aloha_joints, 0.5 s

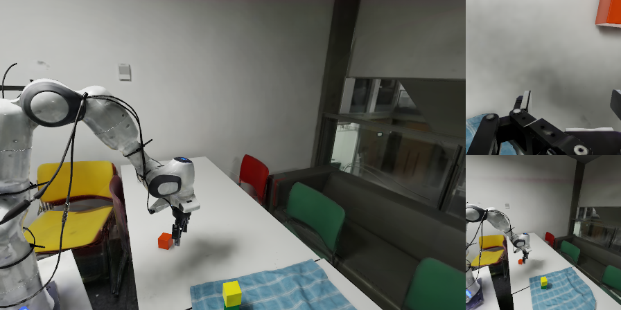R joints -13 13 7 -136 0 147 43, 497 -45 111, -4 3 -100, 74 67 -1, 88. Camera 88 -798 749, 63 71 -31, 76 -65 4
[-0.221, 0.233, 0.123, -2.367, -0.001, 2.562, 0.751, 1.00]

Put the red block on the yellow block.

[-0.066, 0.231, 0.143, -2.433, -0.048, 2.662, 1.072, 1.00]
